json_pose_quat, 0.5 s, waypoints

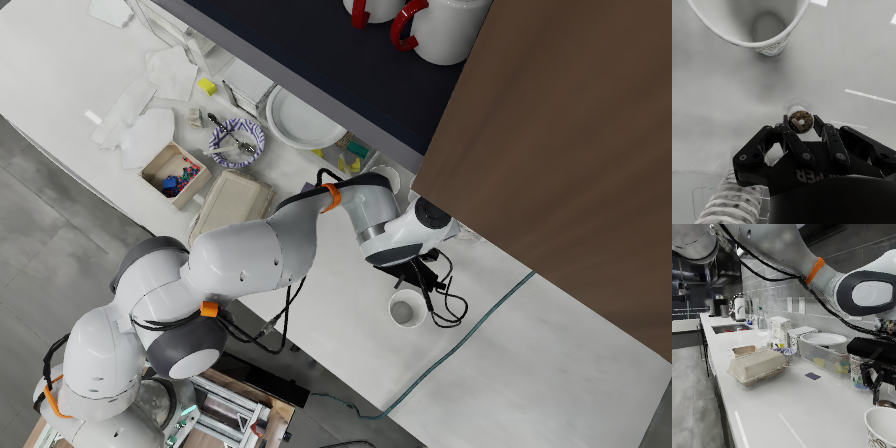R 563 -407 55, 1 0 -100, 3 100 0, 48. Camera 270 -346 1125, 26 11 -96, 39 -92 0
{"arm": {"position": [0.563, -0.407, 0.055], "rotation": [0.005, 0.015, 1.000, 0.000], "gripper": 0.048}}

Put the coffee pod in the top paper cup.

{"arm": {"position": [0.498, -0.431, 0.171], "rotation": [-0.003, 0.015, 1.000, 0.002], "gripper": 0.038}}
